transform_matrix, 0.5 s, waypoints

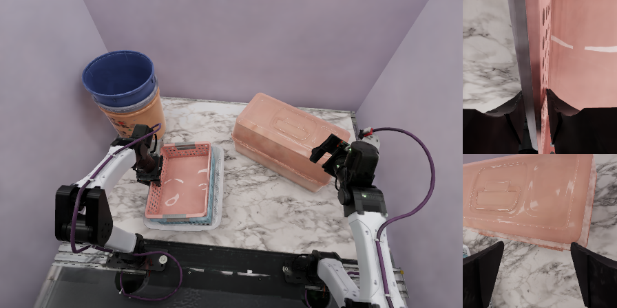R 306 -300 275, 89 -7 -45, -26 -89 -37, 90. L 253 285 94, 19 -7 -98, 5 -100 8, 29. Camera -137 -14 939, 54 3 -84, 8 -100 2
right matrix: 0.380 -0.255 0.889 0.306 -0.442 -0.894 -0.068 -0.300 0.812 -0.368 -0.453 0.275; gripper: 0.090
left matrix: 0.981 0.053 0.188 0.253 0.067 -0.995 -0.071 0.285 0.183 0.082 -0.980 0.094; gripper: 0.029

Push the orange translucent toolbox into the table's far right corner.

right matrix: 0.380 -0.255 0.889 0.306 -0.442 -0.894 -0.068 -0.301 0.812 -0.367 -0.453 0.275
left matrix: 0.974 -0.153 0.169 0.267 -0.144 -0.988 -0.062 0.290 0.176 0.036 -0.984 0.094; gripper: 0.000
